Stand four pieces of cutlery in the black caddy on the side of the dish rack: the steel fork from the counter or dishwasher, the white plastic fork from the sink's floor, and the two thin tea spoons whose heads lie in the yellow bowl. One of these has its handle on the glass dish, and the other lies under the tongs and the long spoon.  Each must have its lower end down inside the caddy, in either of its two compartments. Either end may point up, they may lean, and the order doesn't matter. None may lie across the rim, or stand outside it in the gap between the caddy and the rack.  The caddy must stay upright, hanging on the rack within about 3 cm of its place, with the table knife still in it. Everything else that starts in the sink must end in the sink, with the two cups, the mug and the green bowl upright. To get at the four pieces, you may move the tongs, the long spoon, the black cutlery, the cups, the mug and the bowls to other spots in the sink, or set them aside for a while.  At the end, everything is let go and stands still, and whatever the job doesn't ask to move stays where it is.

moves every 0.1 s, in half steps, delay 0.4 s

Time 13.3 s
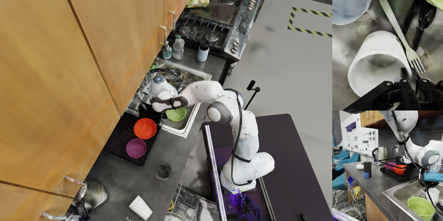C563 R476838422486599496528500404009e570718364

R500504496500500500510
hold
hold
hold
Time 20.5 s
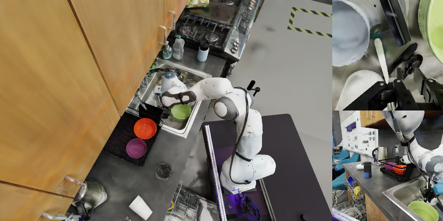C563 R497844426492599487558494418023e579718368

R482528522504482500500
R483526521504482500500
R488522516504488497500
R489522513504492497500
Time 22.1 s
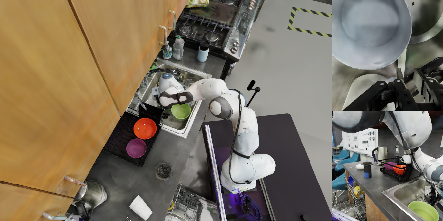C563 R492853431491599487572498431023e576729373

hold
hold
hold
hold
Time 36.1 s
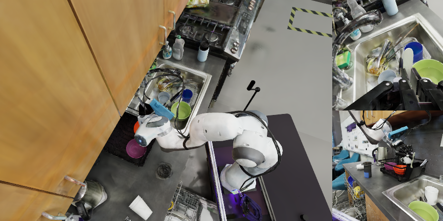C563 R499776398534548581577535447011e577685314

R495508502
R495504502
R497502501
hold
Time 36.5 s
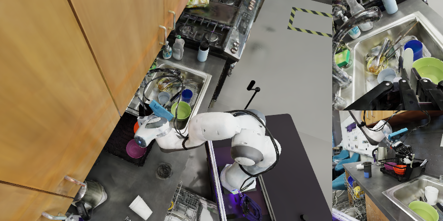C563 R499778398534548581577535447011e576685315

hold
hold
hold
hold
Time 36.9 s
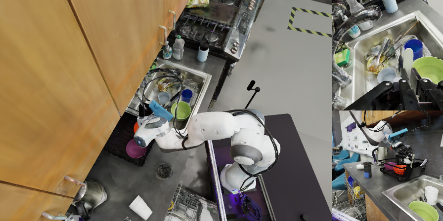C563 R498778398534548581577536447011e575686316

hold
hold
hold
R502500501500500500516
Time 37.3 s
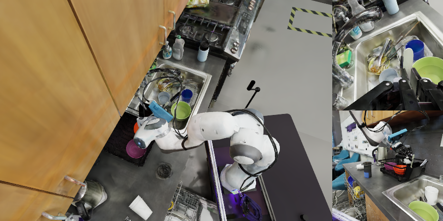C563 R498778398533546582577537448011e575686316

R502500501500500500516
R502500501500500500516
R502500501500500500508
hold
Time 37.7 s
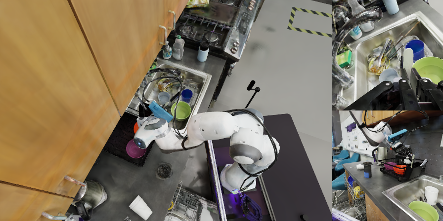C563 R498778398533546582577537448011e575686316

hold
hold
hold
hold
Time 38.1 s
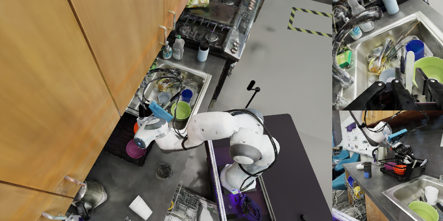C563 R498778398533546582577537448027e575686316

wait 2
R504474487
R509448473
R504438446498498499514
R502434423495498497514
R499440406494496495512
R505458427495498496500
R499472424492494494500
R495482420487492494500
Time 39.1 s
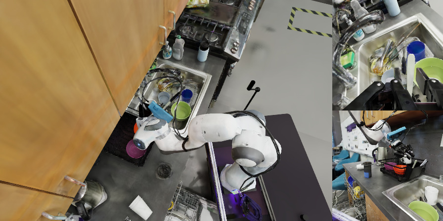C563 R497774395532546583577538449034e577685313

R489484410486490493500
R491486427487492494500
R490486421487490494500
R487488418484486492500
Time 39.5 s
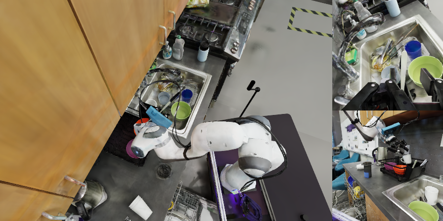C563 R495768384531546583579537451041e580683306

R481490406482484491500
R486490424486488493500
R482492422484486492500
R482494420481484493500
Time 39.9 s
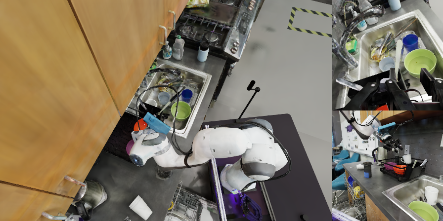C563 R492766373527549583582533453041e581683302

R476496408478482491500
R479494425483484494500
R474494422480482495500
R469498418478480494500
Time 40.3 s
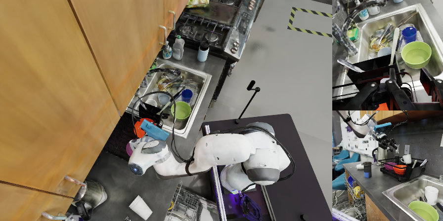C563 R489766362523553582586528457041e583683299

R464500406477478493500
R470498425480482495500
R470498421478482494500
R467502417477480493500
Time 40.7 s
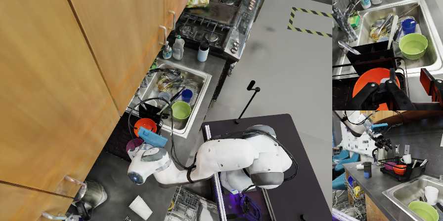C563 R486766352519557580590523463041e584683296

R462504405474478494500
R469502422478482496500
R468506420478480494500
R465510413477478493500
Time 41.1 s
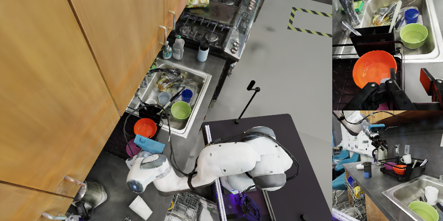C563 R482767341514562577594517469041e585683295

R459512402473476491500
R465510421477480493500
R465512418475480492500
R462516414473478491500
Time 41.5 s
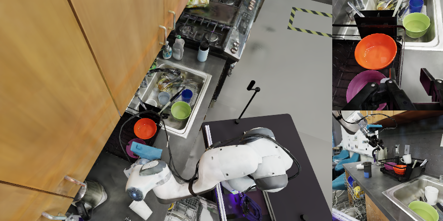C563 R479767332510567574596513475041e585683294

R457520401469476491500
R465516418474480494500
R464518415475480492500
R464520411473478491500
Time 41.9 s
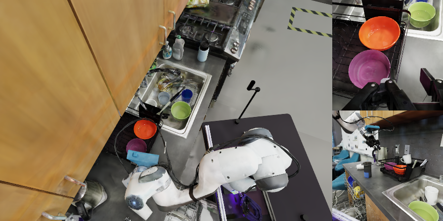C563 R475769320505572569599508485041e584683294

R459524397470474489500
R465520416473480491500
R466520414473478491500
R464524409471476490500
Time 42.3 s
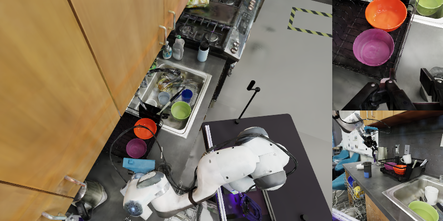C563 R472771309501577564600504494041e582683295

R462528397470474489500
R468522415475480492500
R470526412473478491500
R467528408471476490500
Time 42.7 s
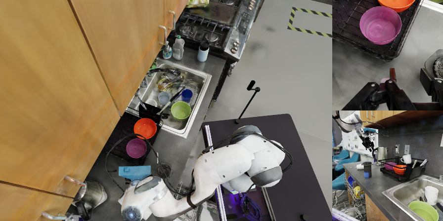C563 R468774299498582557600500504041e578684298

R466534396470472489500
R472526417476480490500
R473530415474478489500
R471534410472476489500
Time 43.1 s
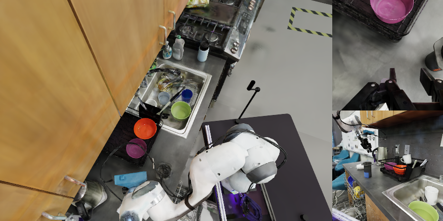C563 R465778288495587549599498514041e574685300

R467538399470472488500
R473530418476478490500
R473536418476478490500
R473540415475476492500
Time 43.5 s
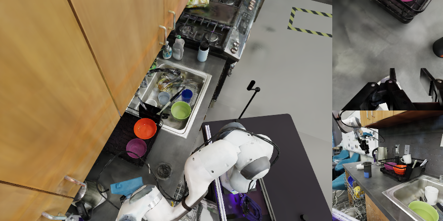C563 R462782278494591541597495524041e568687303

R471548405473472491500
R475536423478478491500
R475542423478476491500
R474548421478474491500
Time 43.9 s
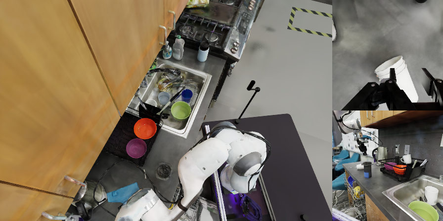C563 R460787267494595531594494534041e562690306

R473556413475472492500
R478568409475472492500
R482576411473472491500
R483572421478474491500
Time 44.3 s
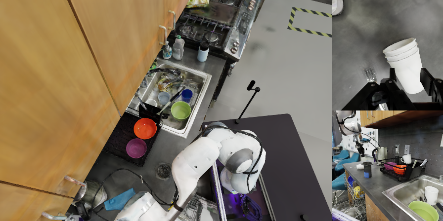C563 R459793259496597523590494543041e557693308

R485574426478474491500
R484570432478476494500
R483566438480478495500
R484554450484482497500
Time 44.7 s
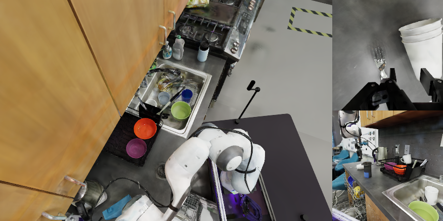C563 R458802247498599511583496555041e549700311

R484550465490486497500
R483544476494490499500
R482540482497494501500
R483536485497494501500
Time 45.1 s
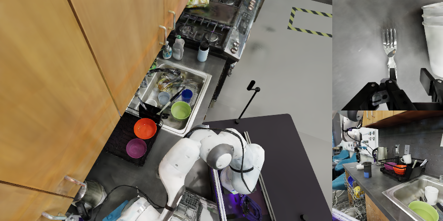C563 R459811239501600502578498563041e542706313

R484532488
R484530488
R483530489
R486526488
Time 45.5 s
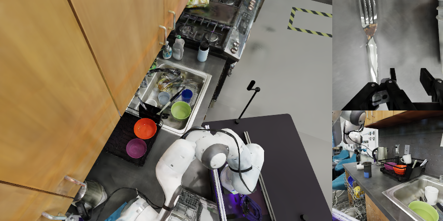C563 R459817236503600500576498565041e539709313

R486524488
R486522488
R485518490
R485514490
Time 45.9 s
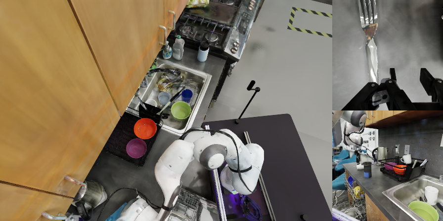C563 R458819236503600499575498566041e538711313

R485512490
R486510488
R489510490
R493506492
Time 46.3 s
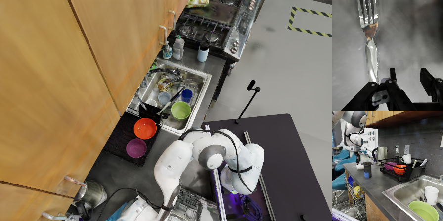C563 R458821236503600499575498566041e537712313

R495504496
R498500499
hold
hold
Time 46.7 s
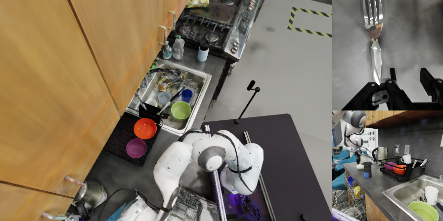C563 R457822235502600499575499566041e537712312

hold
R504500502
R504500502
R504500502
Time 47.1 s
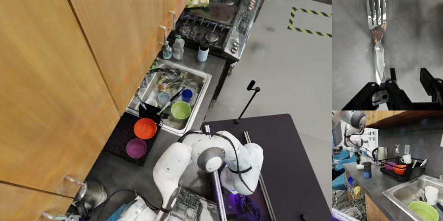C563 R456823235502600499574500567041e536713311

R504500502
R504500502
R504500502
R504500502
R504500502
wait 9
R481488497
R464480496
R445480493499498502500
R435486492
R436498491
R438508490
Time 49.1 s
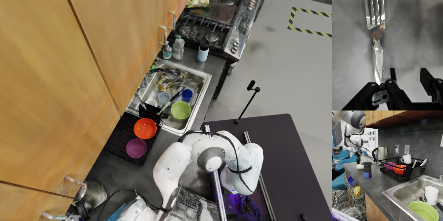C563 R456823235502600499574500567041e536713311

R445514489
R460522491
R474528494506500496500
R482530496505500498500
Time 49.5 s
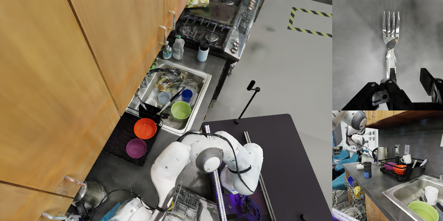C563 R449819235500600497574502568041e535714311

R487524498507500499500
R487522500507500499500
R486522502506500501500
R486520502506500501500
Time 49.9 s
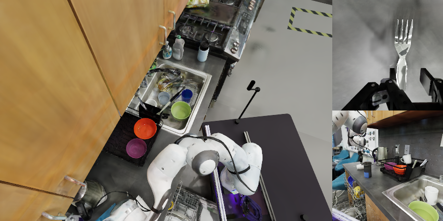C563 R444822234501600496574502568041e532719309

R486520502506500501500
R484518501507500504500
R482516500507500504500
R482512500507500504500
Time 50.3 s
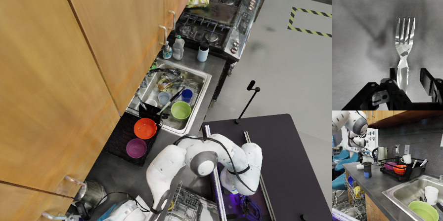C563 R445824233502600496574501568041e531720309

R482510500507500504500
R482510500507500504500
R481510502507500504500
R485508499
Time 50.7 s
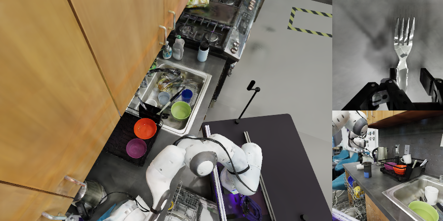C563 R445825234503600496574500568041e530721308

R491506500
R497502501
hold
R501500503
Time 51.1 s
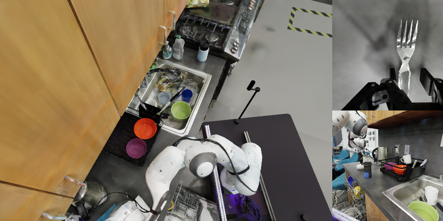C563 R443826234502600497573500568041e530721307

R503500504
hold
hold
hold
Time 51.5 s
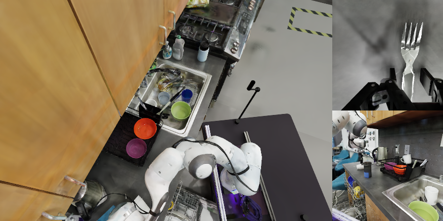C563 R442826233501600499573500568041e529722306

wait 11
R504500502500500500460
R504500502500500500460
R504502502500500500461
R504502502498500499471
R504502502498500499481
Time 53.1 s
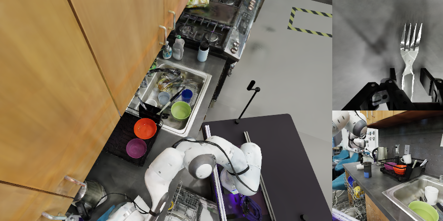C563 R442826233501600499574500567040e529723306

R504502502498500499483
R504502502498500499483
R504502502498500499483
hold
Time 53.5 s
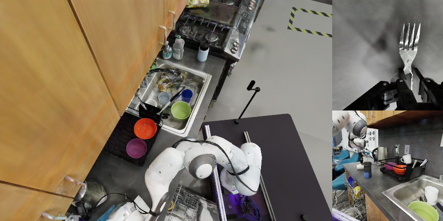C563 R442826234501600499574500567017e529722306

hold
hold
hold
R501484498
R501466498
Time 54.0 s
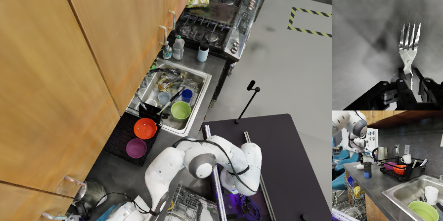C563 R442826234502600499574499567017e529722307

R505436503
R507406508
R512382512
R514370516
R512400512
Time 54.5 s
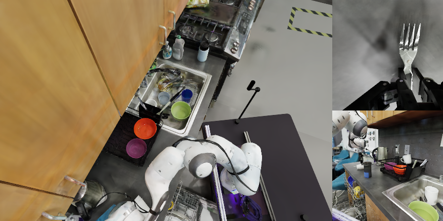C563 R443826234502600499574499567017e529722307

R508434506
R506464501
R503482495
R501484494
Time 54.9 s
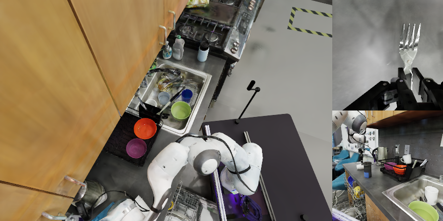C563 R444813236502600498575500566017e533716309

R497482492
R496482494
R495482496
R495486497
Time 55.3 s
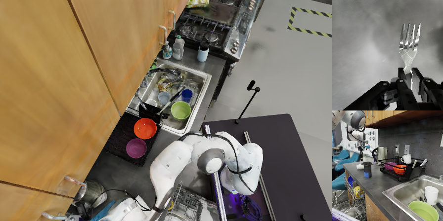C563 R445809238502600500575499566017e536713309

R495492497
R496498498
hold
R498504499
